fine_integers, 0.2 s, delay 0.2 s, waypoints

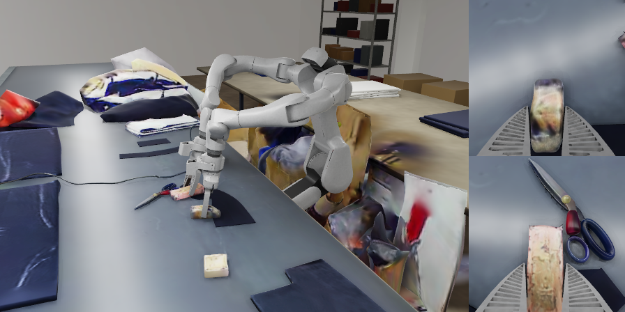R 570 -49 31, 34 5 -94, 13 -99 0, 60. L 556 165 29, 15 -5 -99, -32 -95 0, 56. Camera 945 1637 812, -31 -89 -34, -94 33 0
56992,-4921,3100,-30641,-1924,-5406,6042,55647,16452,2887,30647,-5052,2508,5550

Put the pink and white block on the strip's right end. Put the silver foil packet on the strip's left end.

57112,-5015,6294,-30648,-1922,-5464,1939,55928,16265,6269,30621,-5090,2622,1517
